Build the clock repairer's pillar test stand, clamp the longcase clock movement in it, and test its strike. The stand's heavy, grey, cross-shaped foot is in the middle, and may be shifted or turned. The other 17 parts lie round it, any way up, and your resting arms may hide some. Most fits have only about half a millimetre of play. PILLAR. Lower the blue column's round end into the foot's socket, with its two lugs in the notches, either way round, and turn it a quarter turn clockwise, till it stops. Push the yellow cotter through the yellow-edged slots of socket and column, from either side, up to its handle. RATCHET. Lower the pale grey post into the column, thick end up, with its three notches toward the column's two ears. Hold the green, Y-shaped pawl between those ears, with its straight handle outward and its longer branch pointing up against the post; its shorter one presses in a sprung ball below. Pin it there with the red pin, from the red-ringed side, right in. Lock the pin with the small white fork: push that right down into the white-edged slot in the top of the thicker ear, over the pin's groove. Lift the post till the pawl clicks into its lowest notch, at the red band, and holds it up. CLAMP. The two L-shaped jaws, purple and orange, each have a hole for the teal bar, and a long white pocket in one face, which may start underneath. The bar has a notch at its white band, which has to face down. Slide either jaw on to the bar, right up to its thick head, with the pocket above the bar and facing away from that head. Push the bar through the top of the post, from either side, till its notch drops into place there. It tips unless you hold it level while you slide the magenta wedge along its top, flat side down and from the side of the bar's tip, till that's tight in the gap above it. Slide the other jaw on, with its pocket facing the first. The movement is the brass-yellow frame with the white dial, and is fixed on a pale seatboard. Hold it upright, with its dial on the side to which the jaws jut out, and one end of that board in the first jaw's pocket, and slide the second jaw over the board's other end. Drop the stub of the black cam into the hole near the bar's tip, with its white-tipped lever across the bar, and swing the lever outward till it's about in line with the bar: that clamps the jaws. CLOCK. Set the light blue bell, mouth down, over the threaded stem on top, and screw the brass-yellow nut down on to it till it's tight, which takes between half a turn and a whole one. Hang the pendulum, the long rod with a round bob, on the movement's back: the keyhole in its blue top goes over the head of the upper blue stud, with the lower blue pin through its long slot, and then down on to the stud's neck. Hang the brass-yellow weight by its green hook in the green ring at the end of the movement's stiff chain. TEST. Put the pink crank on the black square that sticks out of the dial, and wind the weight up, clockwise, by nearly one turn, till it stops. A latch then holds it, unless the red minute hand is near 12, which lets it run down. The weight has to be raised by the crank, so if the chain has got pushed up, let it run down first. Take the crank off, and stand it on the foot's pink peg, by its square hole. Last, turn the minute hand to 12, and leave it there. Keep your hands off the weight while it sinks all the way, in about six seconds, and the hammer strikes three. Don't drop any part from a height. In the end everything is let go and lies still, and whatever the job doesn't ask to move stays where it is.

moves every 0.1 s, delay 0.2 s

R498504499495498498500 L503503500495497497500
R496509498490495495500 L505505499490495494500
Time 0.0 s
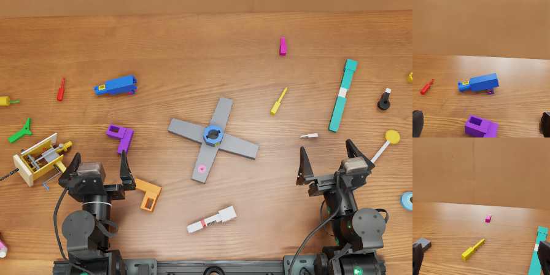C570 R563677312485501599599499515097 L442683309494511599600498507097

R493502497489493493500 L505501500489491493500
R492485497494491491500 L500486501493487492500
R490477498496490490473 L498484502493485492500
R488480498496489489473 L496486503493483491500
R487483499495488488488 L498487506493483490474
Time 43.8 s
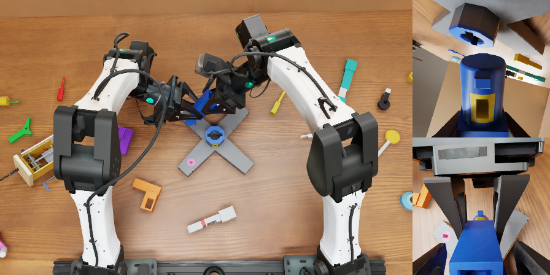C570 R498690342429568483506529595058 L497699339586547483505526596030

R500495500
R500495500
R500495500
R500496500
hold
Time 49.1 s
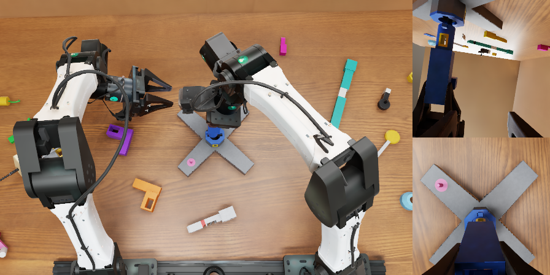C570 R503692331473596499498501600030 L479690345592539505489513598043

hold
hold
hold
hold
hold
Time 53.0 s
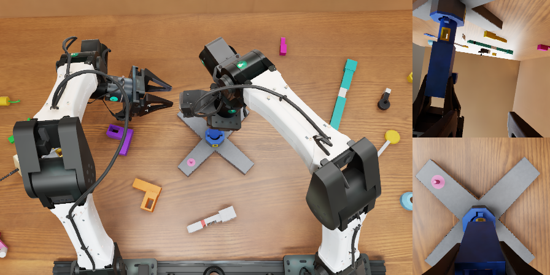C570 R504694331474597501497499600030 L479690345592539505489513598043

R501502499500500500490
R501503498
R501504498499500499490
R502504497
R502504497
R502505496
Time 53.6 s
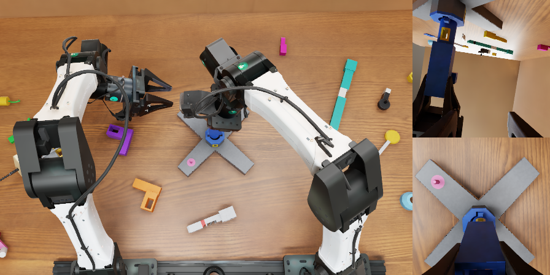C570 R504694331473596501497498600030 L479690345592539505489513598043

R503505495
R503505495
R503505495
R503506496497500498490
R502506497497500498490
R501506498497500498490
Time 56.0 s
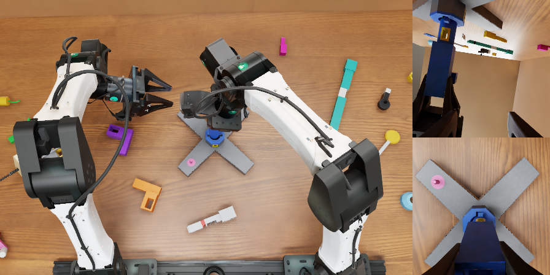C570 R504694330474597501497499600030 L479690345592539505489513598043

R500492501
R500493501
R500492501
R500492501
R500492501
R500492501
R500492501
R500492501
R500492501
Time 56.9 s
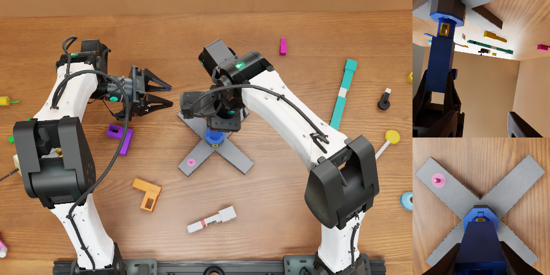C570 R504695330475597499497500600030 L479690345592539505489513598043

R500493501
R500494501
R500495501
R499496501
R499496501
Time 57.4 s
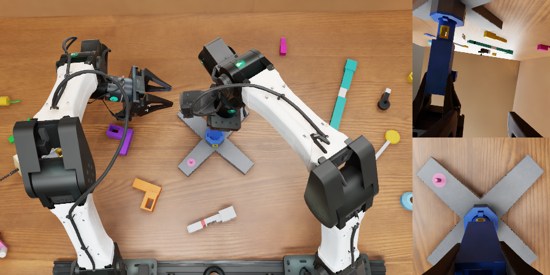C570 R504695330475597499497500600030 L479690345592539505489513598043

R499497501
R499497501
R499497501
R499497501
R499497501
R499497501
R499497500
R499497500
R499498500
R499497500
R499498500
R500499500
R501500499
R501501498
R502502497
R502504497
R503506497
R503506497
R503506498
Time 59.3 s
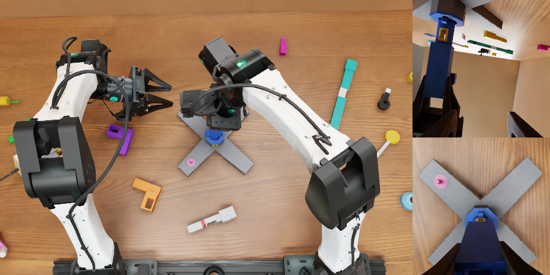C570 R504693330474597499497500600030 L479690345592539505489513598043

R503506498
R502505499
R502504499
R502504499
R502504499
R502503499
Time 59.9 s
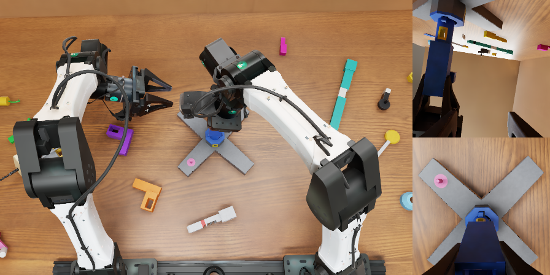C570 R504694330474597500497500600030 L479690345592539505489513598043

R501503499
R501503499
R501503499
R501503499
R501503499
R501503499
R501503499
R501503499
R501503499
R501502501
R500502502
R500503503
R500503504
R500503505
R500504505
R499504505
R499504505
R498504504
R497504503
R497504503
R498504503
R499504503
R499504503
R499504503
R499504503
R499504503
R498504502
R499504501
R499504502
R500504502
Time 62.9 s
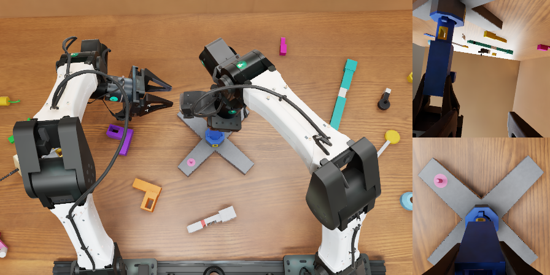C570 R504694330474597499497500600030 L479690345592539505489513598043

R500504501
R500504501
R499504501
R499504501
R500504501
R500504501
R500499501
R500494500
R500494500
R500494501
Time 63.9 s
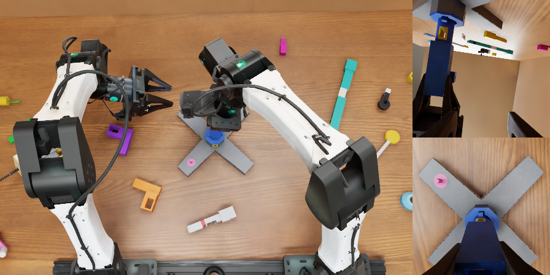C570 R504694330475597499497500600030 L479690345592539505489513598043

R499495502
R499497502
R499497502
R500497501
R500497500
R500497500
R500497500
R500497500
R500497500
R500497501
R500497501
R500497501
R500497501
R500497501
R500498501
R501499501502500500490
R502500502
R503501500
R503501498
R501502497
R500501495
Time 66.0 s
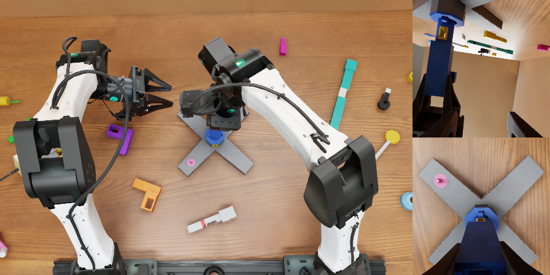C570 R504694330475597499497501600030 L479690345592539505489513598043

R499500496
R499500497
R500500499
R501500501
R502500502
R504499502
R503499500
R502499498
R501500498
R501501497
R501501498
R502501498
R502501498
R502501498
R502501498
R502498498
R501497498
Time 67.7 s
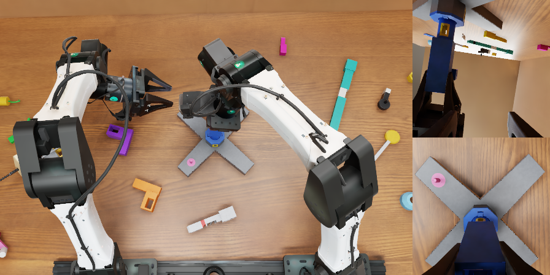C570 R504696330475597499497500600030 L479690345592539505489513598043

R501496498
R501495498
R501495498
R501496498
R501497499
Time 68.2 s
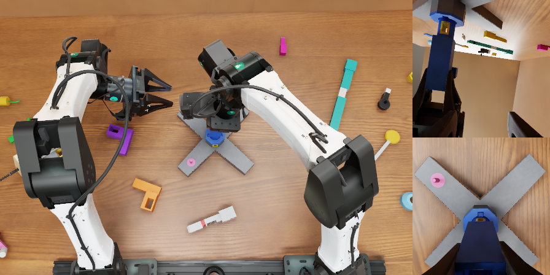C570 R504696330475597499497500600030 L479690345592539505489513598043

hold
hold
hold
R499506500
R499512501
R500516500
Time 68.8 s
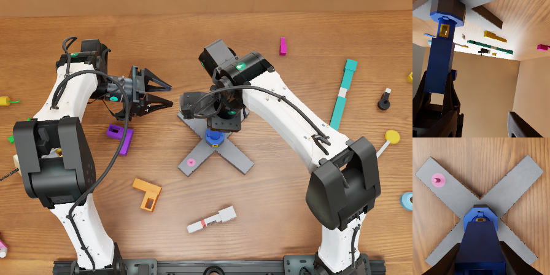C570 R504695330475597500497499600030 L479690345592539505489513598043

R500517500
R500515500
R500512500
R500512500
R500513500
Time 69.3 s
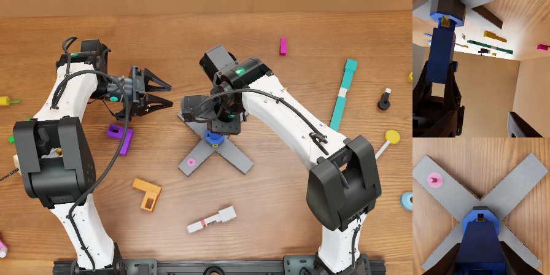C570 R504699330474597501497499600030 L479690345592539505489513598043

R500514500
R500515500
R500513500
R500511500
R500511500
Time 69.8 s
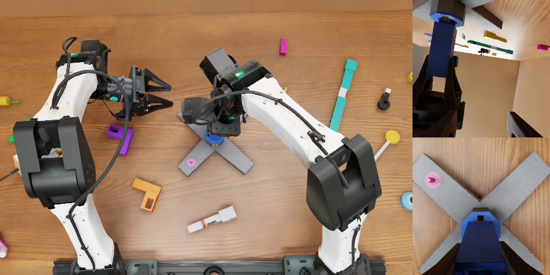C570 R504701330474597501497498600030 L479690345592539505489513598043

R500511500
R500511500
R500511500
R500511500
R500510500
R501510500
R501510500
R500510500
R500509500
R500509500
R500509500
R500509500
R500509500
R500508500
R500509500
R500508500
R500508500
R500508500
R500508500
R500508500
R500508500
R500505499
R501502498500500499490
R502504499
R504506499499500499490
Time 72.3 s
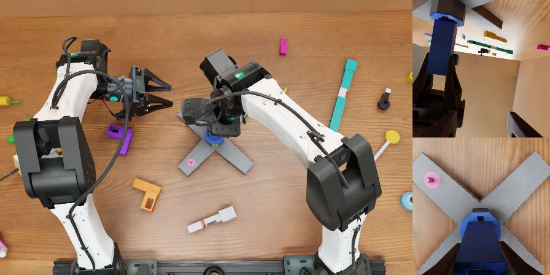C570 R504702330474597501497498600030 L479690345592539505489513598043

R505506499497500499490
R505506498496500499490
R504506498495500498490
R504507499495500497490
R502506499496500496490
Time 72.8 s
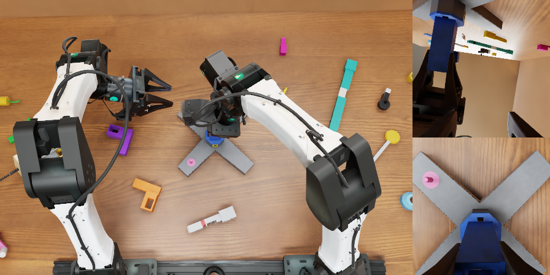C570 R504703330474597501497498600030 L479690345592539505489513598043

R501506498497500496490
R500506498498500496490
R500505498500500496490
R503505500499501497490
R505506499498501498490
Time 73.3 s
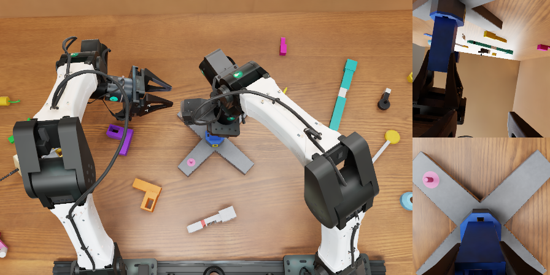C570 R504703330475597500497499600030 L479690345592539505489513598043

R505505499
R505506498498500498490
R504506497498500498490
R504506497498500498490
R503506497498500498490
R504506497498500498490
R503506497498500498490
R503506497498500498490
R503506497498500498490
R503506497498500498490
R504506497498500498490
R503506497498500498490
R503506497497500498490
R502503498499506499490
R499501500500512500490
R500501500500518500490
R501501501500522499490
R501501501500524499490
R501501501500525498490
R501501501499526498490
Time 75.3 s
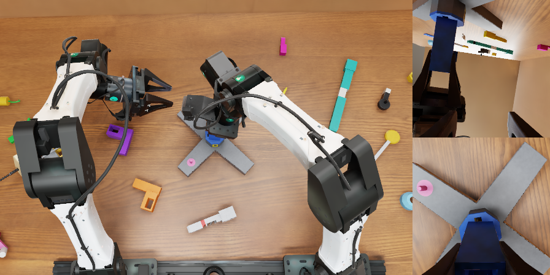C570 R504703331474596504515500599030 L479690345592539505489513598043

R501501501499526499490
R502501501500527499490
R502501501500527499490
R502501501500527499490
R502501500500527499490
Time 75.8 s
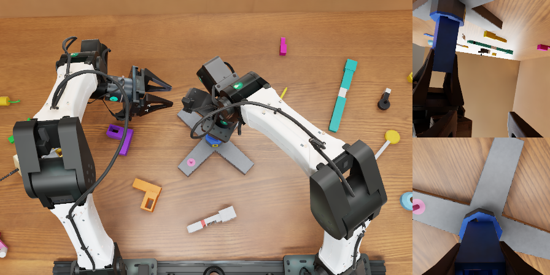C570 R504703331477597512544500590030 L479690345592539505489513598043

R502501501500527499490
R502501501500527499490
R503501501499527499490
R503501500500527499490
R503501500500527499490
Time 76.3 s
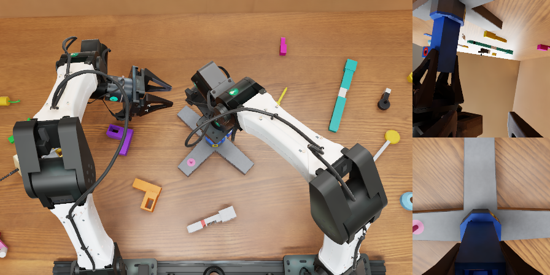C570 R504703332482597518571500571030 L479690345592539505489513598043

R503502500499527498490
R503502500499527499490
R503502500499527499490
R503502500499527499490
R502501501499527499490
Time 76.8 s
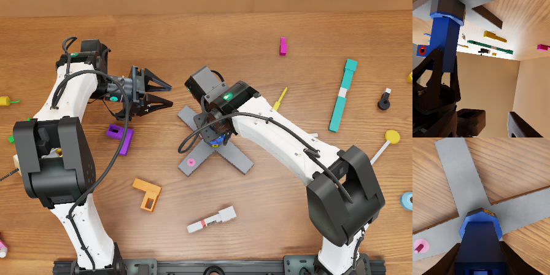C570 R504703332489597523590500545030 L479690345592539505489513598043

R502501501499527498490
R502501501499527499490
R501501502499525499490
R501501502499524499490
R501501501500517499490
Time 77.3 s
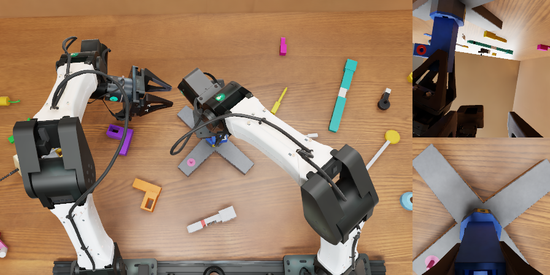C570 R505703332497597525599500514030 L479690345592539505489513598043

R501501501500510499490
R501501500499507499490
R502501500499507499490
R501501501499507499490
R501501501499507499490
R501501501500507500490
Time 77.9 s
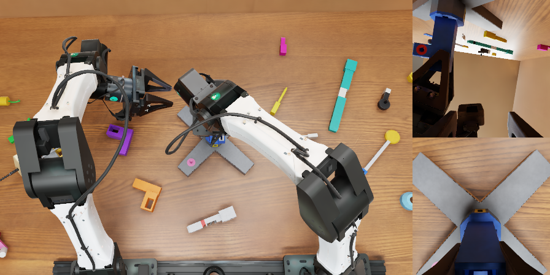C570 R505703333500597525600499502030 L479690345592539505489513598043

R501501501500507500490
R501501501500506500490
R501501501500506500490
R501501501500506500490
R501501501500506500490
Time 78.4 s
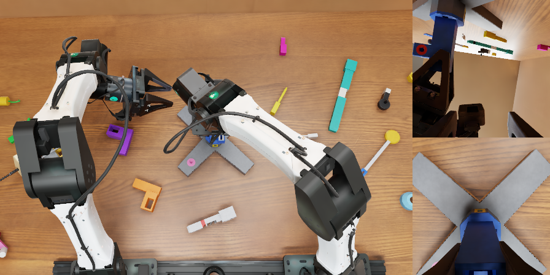C570 R505703333501597525600498502030 L479690345592539505489513598043

R501501501500506500490
R501501500500503500514
R500500499500499500512
R500500499500499499510
R499493498500495500500
R498491498500494501500
R498491498500494501500
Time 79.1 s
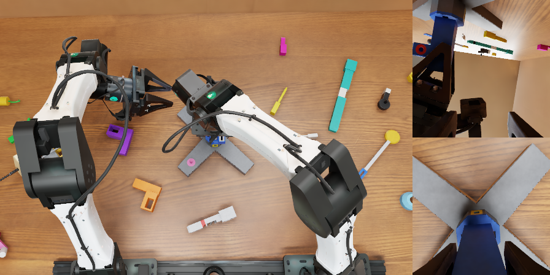C570 R505705333504597524600497496041 L479690345592539505489513598043

R497484497501494501500
R498477495501494501500
R500461494503495501505
R499446496506497502500
R511439505514503503500
